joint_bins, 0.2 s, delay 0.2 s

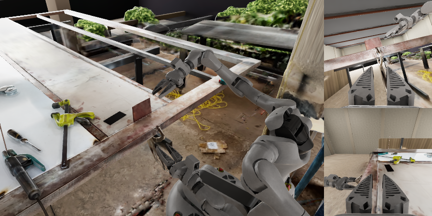R joints 12 -27 -44 -78 47 -50 65, 557 139 91, 0 94 -34, 100 0 1, 38. L joints 137 7 -26 -157 -13 -8 -12, 395 269 -94, 98 -16 14, -12 -96 -25, 50. Camera -136 821 641, 58 -60 -55, -72 -70 0

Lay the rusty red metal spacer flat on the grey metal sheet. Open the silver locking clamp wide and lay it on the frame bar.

130 133 117 131 137 135 116 84 114 134 133 129 130 142 132 107
